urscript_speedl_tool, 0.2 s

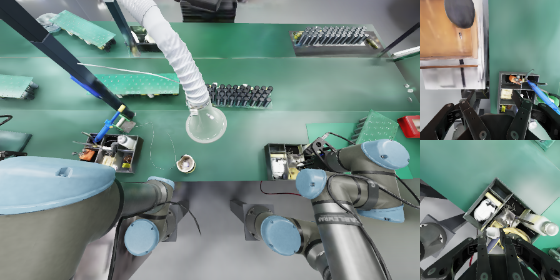R 432 626 95, -3 100 7, 78 -2 62, 32. L -684 541 46, 0 100 0, 0 0 100, 87. Camera 789, 1 94 33, 100 -1 0

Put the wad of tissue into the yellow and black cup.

speedl(in_tool([0.142, -0.238, 0.010, 0.12, -0.21, -1.25]), a=5) # right
rq_move(211) # right
speedl(in_tool([0.000, 0.000, 0.000, 0.00, 0.00, 0.00]), a=5) # left
rq_move(0) # left
